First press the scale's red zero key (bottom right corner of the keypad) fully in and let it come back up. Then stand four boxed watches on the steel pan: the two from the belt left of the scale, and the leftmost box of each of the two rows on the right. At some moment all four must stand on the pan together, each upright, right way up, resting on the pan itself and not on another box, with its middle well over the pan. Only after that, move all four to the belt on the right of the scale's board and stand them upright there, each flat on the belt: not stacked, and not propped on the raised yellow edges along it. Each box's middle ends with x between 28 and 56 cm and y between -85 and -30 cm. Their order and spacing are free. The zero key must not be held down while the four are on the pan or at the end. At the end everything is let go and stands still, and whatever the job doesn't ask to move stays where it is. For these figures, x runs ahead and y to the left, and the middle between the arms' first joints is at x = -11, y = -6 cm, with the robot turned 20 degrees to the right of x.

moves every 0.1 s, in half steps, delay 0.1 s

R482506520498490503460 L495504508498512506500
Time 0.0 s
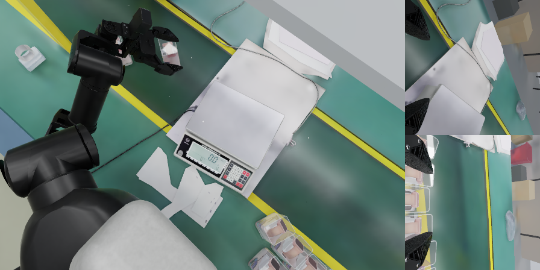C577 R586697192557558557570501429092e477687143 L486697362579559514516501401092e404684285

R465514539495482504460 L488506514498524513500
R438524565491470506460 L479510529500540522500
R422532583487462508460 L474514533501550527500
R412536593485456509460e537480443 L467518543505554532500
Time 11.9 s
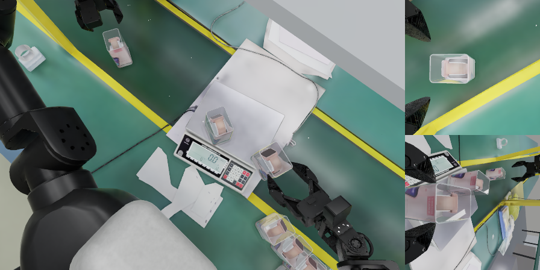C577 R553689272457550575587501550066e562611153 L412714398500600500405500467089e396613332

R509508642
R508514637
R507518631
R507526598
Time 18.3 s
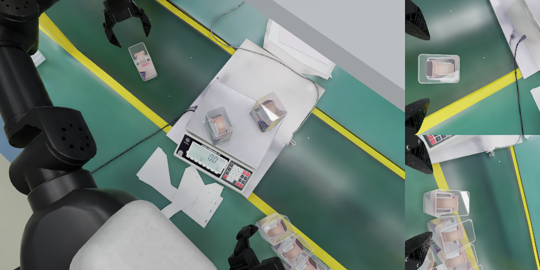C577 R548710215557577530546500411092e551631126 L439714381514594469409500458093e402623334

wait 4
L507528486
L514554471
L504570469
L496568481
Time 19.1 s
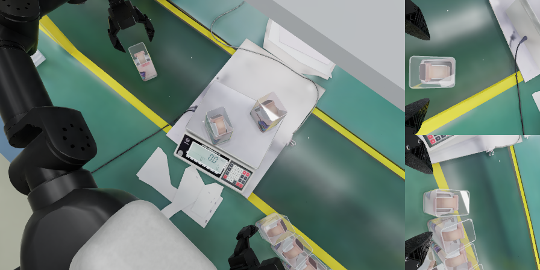C577 R549710215557577530546500411092e551631126 L442722378515594470409501458093e403625334

L496564492
L496560495
L497536498500500500460
L497512498500500500460
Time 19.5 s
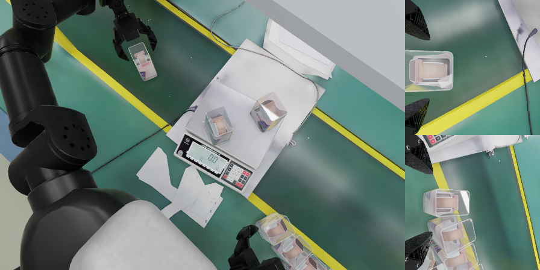C577 R549710215557577530546500411092e551631126 L442732377515594469409500458090e406631335

L494500501499500502460
L496500499499500502470
L502474497500500500474
L505448496500498500474
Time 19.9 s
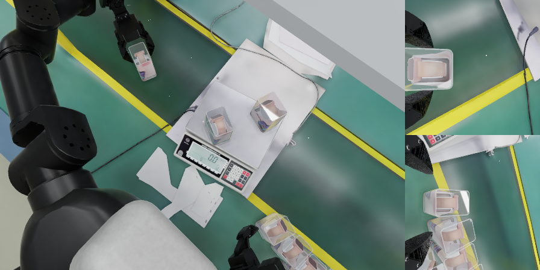C577 R549710215557577530546500411092e551631126 L442731377515594469409500458067e405629334

L533424479500496500474
L564414461500496500490
L597414439501496498490
L612422435500494500490
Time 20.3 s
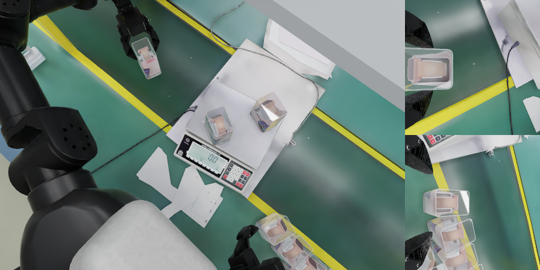C577 R549710215557577530546500411092e551631126 L453715371515594470412499453067e399616333

L622434427499494497490
L627440428499494497490
L627446428499494497490
L633450425501494496490e526526515
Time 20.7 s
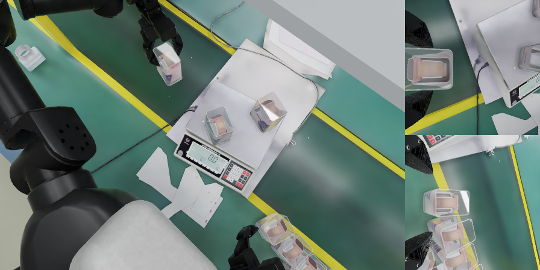C577 R549710215557577530546500411092e551631126 L477704357517594471416499446067e399613333

L631458424499494497490e540554519
L633462422499494497490
L638466421501492496490
L639468419501492496490
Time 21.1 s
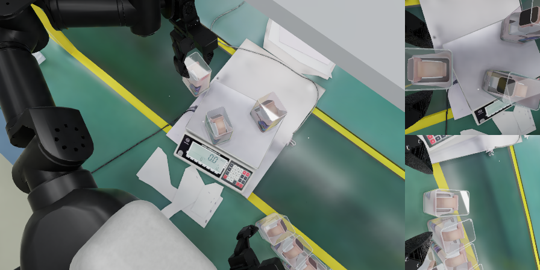C577 R549710215557577530546500411092e551631126 L503697343518595473420499440067e411626336

L635478421499494494490e621612498
L631488421498494496490e629594489
L598510435495494497490
L565524459
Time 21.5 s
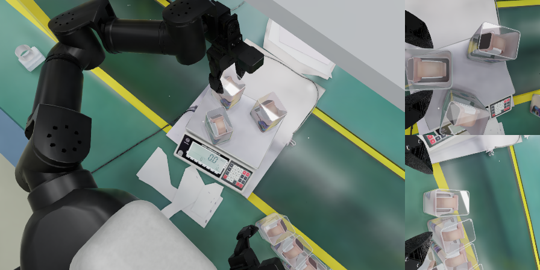C577 R549710215557577530546500411092e551631126 L525695331521594474423500436067e429642336

L527520484
L508508491
hold
hold
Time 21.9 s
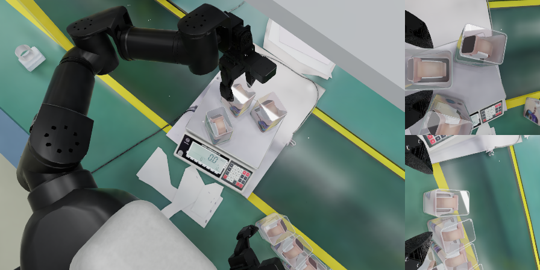C577 R549710215557577530546500411092e551632126 L530698327522594474423500436067e436645335

hold
R513516509 L500510500
R528532516 L500520500
R531546518 L498528499
R528552516 L498528499
R514556507 L498518499500500500522
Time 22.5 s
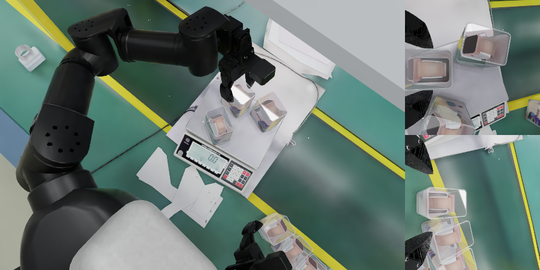C577 R554718218557576530545501411092e552633130 L531702328522594474423501436067e435646335

R504554501 L498506496500500500522
R498550499 L498502496499500502519
R496546499 L498500499499500502509
R496526499497498501460 L500472500
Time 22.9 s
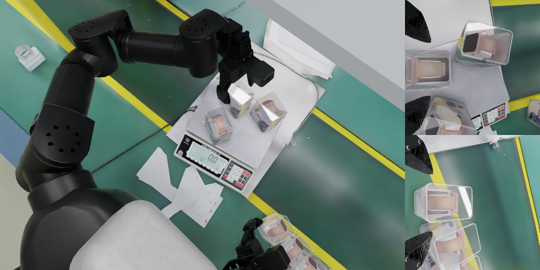C577 R556727219558576530545501411092e553637133 L531702327522594474423500436089e435646335

R496510499499498502460 L498446499
R497502501499498502460 L489438510498498496500
R498500499500500500471 L474448518496494495500
R498470503500498500475 L432460542492488490500e406458512
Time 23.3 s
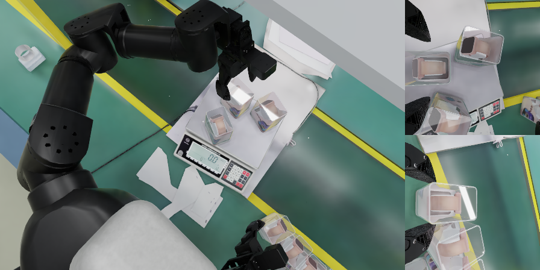C577 R555728219557577530546500411066e553636133 L528692329524593473425500434089e429640336

R497442508500494500475 L402470555485484486500e358438505
R496410546503472499475 L380480577487478487500
R499438542501476498490 L420488553493486493500
R504420560505468496490 L422502542497494501500
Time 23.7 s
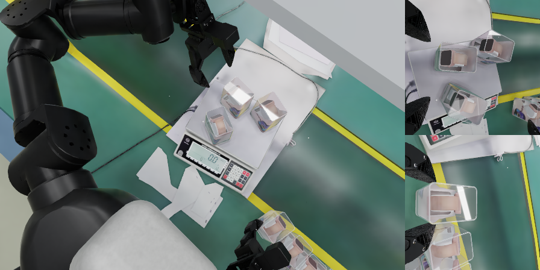C577 R554716224553577536557500418066e554629130 L510687339536587467432501427089e408623335

R496452538500474500490 L441494531493490493500
R504436567507464497490 L404492573496478492500
R485442588501440498490 L372496579489478488500
R497426610505432496490 L352502587486474488500
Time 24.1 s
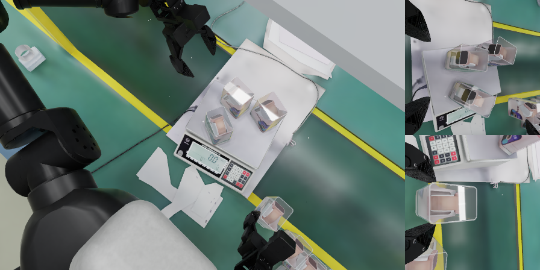C577 R549709233539579548577501436066e555621130 L499684345547581464437502423089e399599331

R499432612503432495490 L360502578485474486500
R499442612503432495490 L391504560489480488500
R494450611503432495490 L416508548493486493500
R496460608503432495490 L459504523496492495500
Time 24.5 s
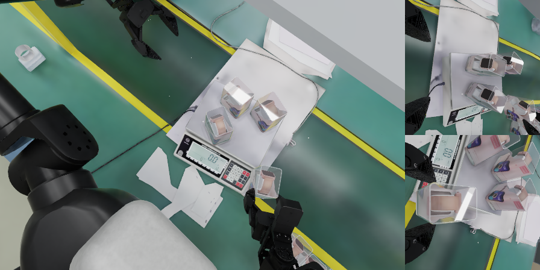C577 R545697258506578563599502489066e560607145 L474683359561571464449500414089e390592324

R492468607502432497490 L485504509
R494480604502436497490
R492490600502438497490
R495512573501454498490
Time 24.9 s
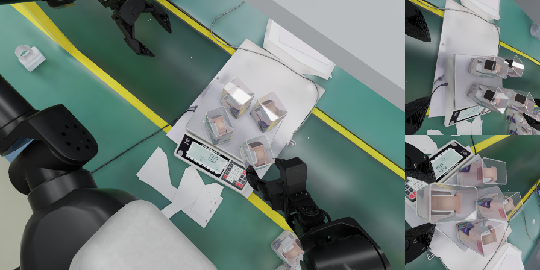C577 R542693278475577559592500539066e563602163 L472683360562571465451500413089e390593323

R498528551500470500490
R499522523499486502490
R500508507
hold
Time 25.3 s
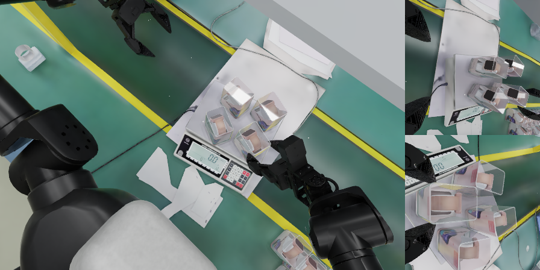C577 R541697285467577555586501550066e563604174 L472683360562571465451500413089e389593323

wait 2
R499510502
R499520502
R498528499
R500528500
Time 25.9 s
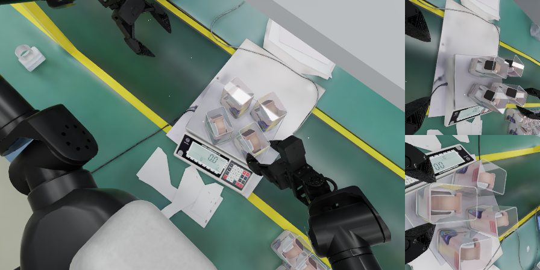C577 R541700285467577555586501551066e563605175 L472683360562571465451500413089e389593323

R500516500500500500523
R500504500500500500523
R500500500501500498520
R501500498499500497509
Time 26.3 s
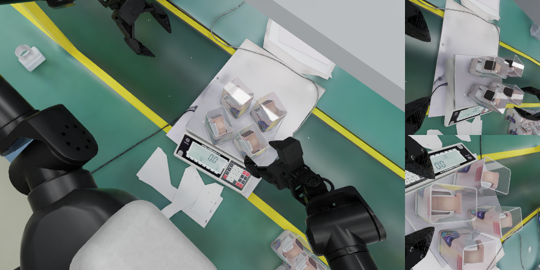C577 R541701285467576556586500551086e563606175 L472683360562571465451500413089e389593323

R501474498
R503448499
R504436512500500500505
R508440520500500500505
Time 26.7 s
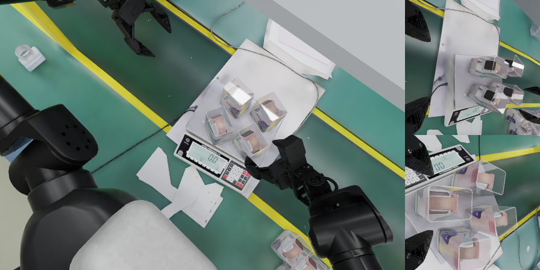C577 R541695285467577555586500551088e563603176 L472683360562571465451500413089e389593323

R524450554497502498500
R539458586493502496500
R545468606494500494500
R549478611494502494500e465518611
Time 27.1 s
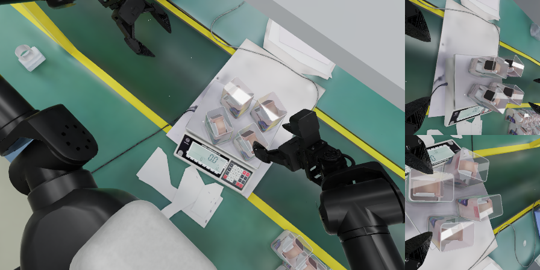C577 R548685300469580552586501550092e559599188 L472683360562571465451500413089e389593323

R541490587494504494500e468528592
R527494568
R514500533
R505502511
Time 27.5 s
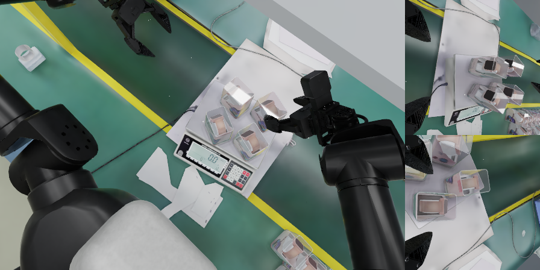C577 R554684314472582550587500549092e554602203 L472683360562571465451500413089e389593323

hold
hold
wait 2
R492524516
R485546533497500501500
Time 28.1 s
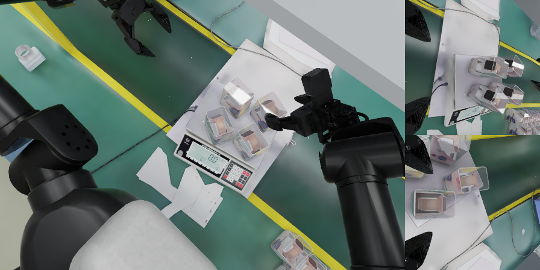C577 R555685315472582551587499549092e552604205 L472683360562571465451500413089e389593323

R484560528
R495562516
R502560504e499552509
R500556500e501552503
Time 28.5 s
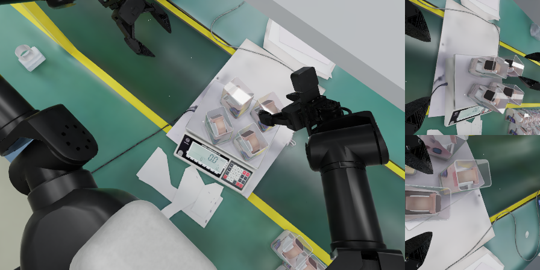C577 R552695319472582549587500549092e550610210 L472683360562571465451500413089e389593323

R496528502501500503460
R502508501502500501460
R501496503502500501460
R502498501500500500471
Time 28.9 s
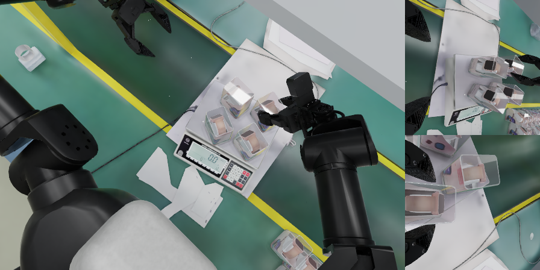C577 R552700319471582549587500549066e550616211 L472683360562571465451500413089e389593323

R504474498500502500475
R507450497500502500475
R539444480503512499475e525482462
R571456458503520499490e537488440
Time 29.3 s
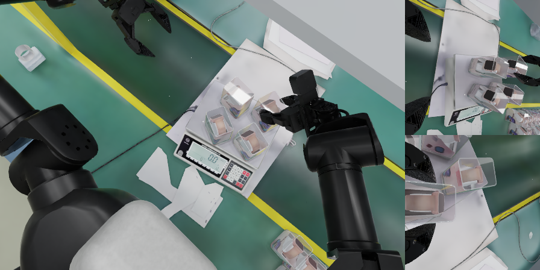C577 R555694317473583549588501547066e552613207 L472683360562571465451500413089e389593323

R597486437502530501490
R608508427500534500490
R612526420500534500490
R611534422502534501490
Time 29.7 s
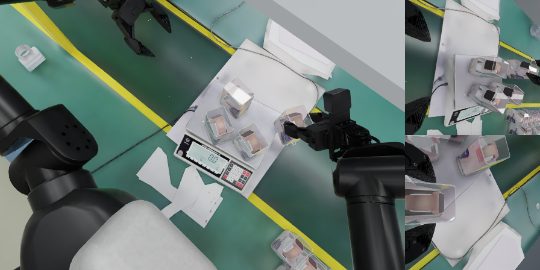C577 R577695303486583555597500525066e559614193 L472683360562571465451500413089e389593323

R608544423502534501490
R608548423502532501490
R608552423499532502490
R611554422499534502490
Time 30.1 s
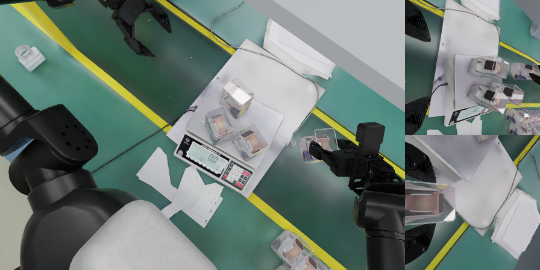C577 R599704287499582557600500502066e562619183 L472683360562571465451500413089e389593323

R608558423500534500490e503544471
R609562421500534500490e500546478
R602562428502532501490
R600560432500532500490
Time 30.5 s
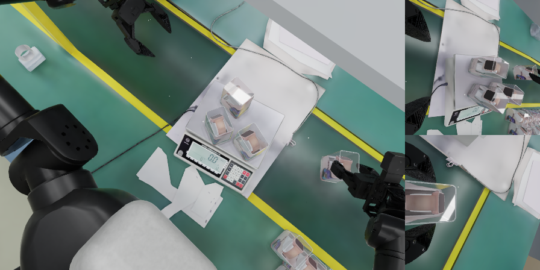C577 R621717272512582556598500478066e562627179 L472683360562571465451500413089e389593323

R573554447500524500490
R548544467502516501490
R522524485502506501490
R508506496
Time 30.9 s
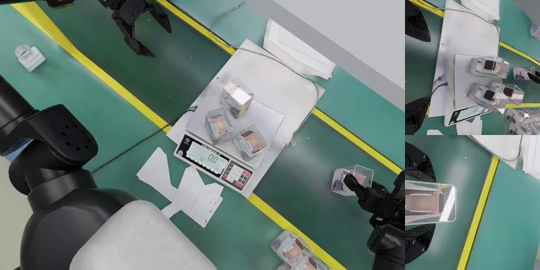C577 R632725264518582554594500467066e561633181 L472683360562571465451500413089e389593323

R502496504
R501496503
hold
hold
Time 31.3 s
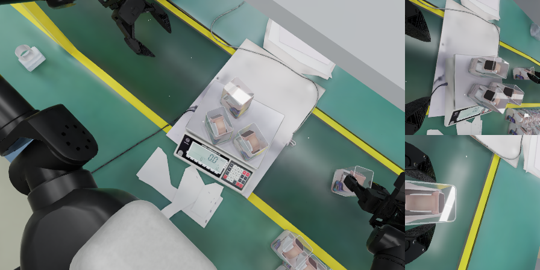C577 R632726264518582554594501467066e561634182 L472683360562571465451500413089e389593323

R506498499
hold
hold
R496500502
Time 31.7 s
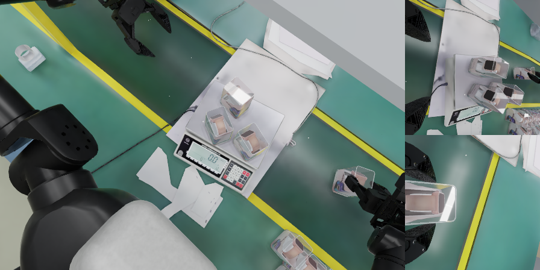C577 R633725263519582554594500466066e561634182 L472683360562571465451500413089e389593323

hold
hold
hold
hold
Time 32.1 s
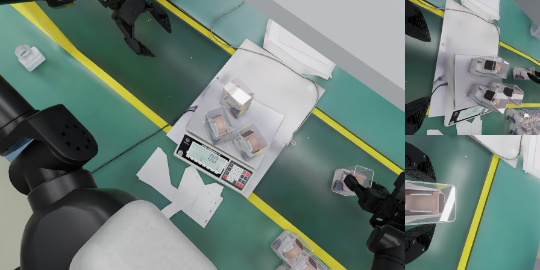C577 R632725264518582554594500467066e560634182 L472683360562571465451500413089e389593323

R501510498
R501522498
R497530501
R494530501
R496518499499500502523
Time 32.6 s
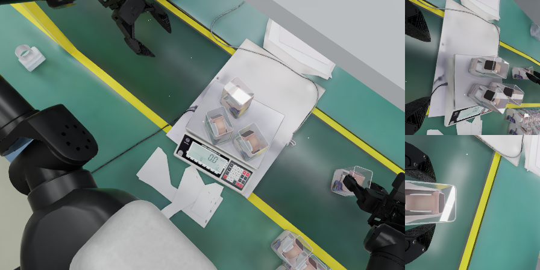C577 R633729264519582554594500467066e559636184 L472683360562571465451500413089e389593323

R496508499499500502523
R498502499500500500520
R498502499500500500509
R498474499
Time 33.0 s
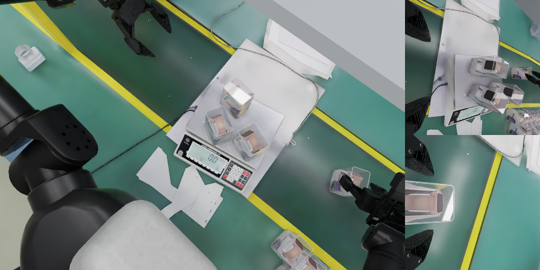C577 R633730264519582554594501467088e560636184 L472683360562571465451500413089e389593323

R498446499
R486430507501496498500
R467438514503490499500
R421440525506478499500
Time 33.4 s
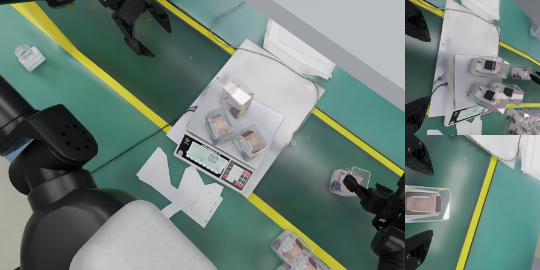C577 R631720264518582554595500468089e562630178 L472683360562571465451500413089e389593323

R392440530507470497500
R369440536507464500500
R363442537507464500500
R363444534507464500500
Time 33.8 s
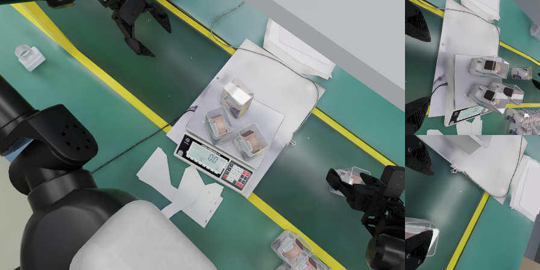C577 R609708270506579560599501489089e564623166 L472683360562571465451500413089e389593323

R363446534507464500500
R362448536507462500500
R360448535507462500500
R360448535507462500500
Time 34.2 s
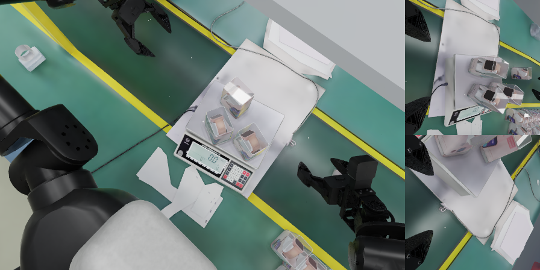C577 R580698277490576564599501515089e564618161 L472683360562571465451500413089e389593323

R360450535509462501500
R362452536508464503500
R365454534505464503500
R393462528505472503500
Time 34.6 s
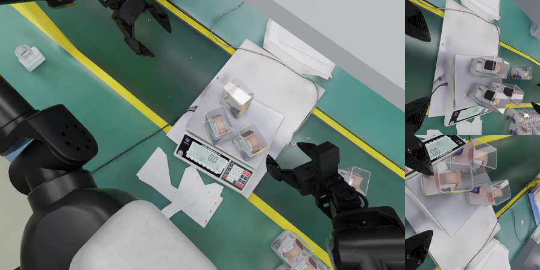C577 R549687285470573562590501543089e564615164 L472683360562571465451500413089e389593323

R420472519504478501500
R460488507502490501500
R483494503
hold
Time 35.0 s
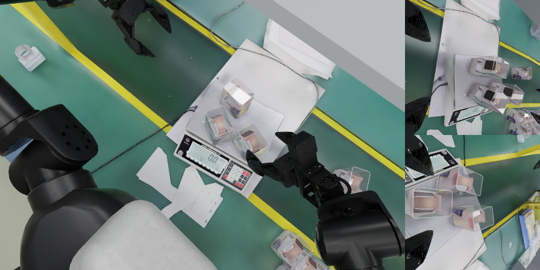C577 R539683288464571560586500551089e564614168 L472683360562571465451500413089e389593323

hold
hold
R488518514
R481534528
R477550531
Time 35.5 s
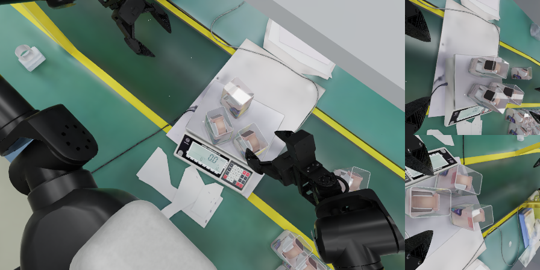C577 R538685290464571561586500550089e564615169 L472683360562571465451500413089e389593323

R484556525
R490558512
R494556501
R499552497
